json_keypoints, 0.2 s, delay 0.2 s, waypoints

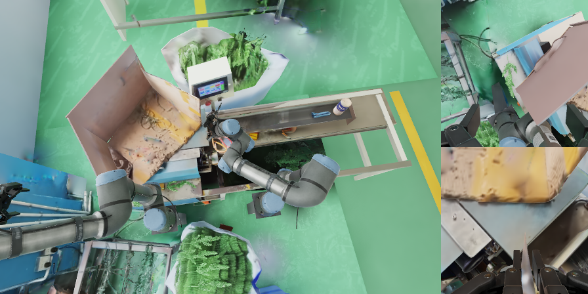R 445 -34 172, 29 35 -89, 72 -69 -4, 14. L 124 713 555, 19 -7 -98, 87 -45 20, 87. Camera -48 -25 1447, 30 -4 -95, -14 -99 0
{"right": {"points": [410.3, -75.8, 279.4, 432.1, -22.2, 172.9, 456.9, -45.9, 171.6]}, "left": {"points": [101.4, 720.8, 672.3, 171.1, 688.3, 565.6, 77.7, 736.9, 544.0]}}

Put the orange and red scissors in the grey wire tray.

{"right": {"points": [447.6, -111.0, 271.1, 482.3, -69.8, 163.4, 493.8, -86.5, 162.7]}, "left": {"points": [101.2, 721.1, 672.1, 170.9, 688.0, 565.6, 78.0, 737.3, 543.7]}}
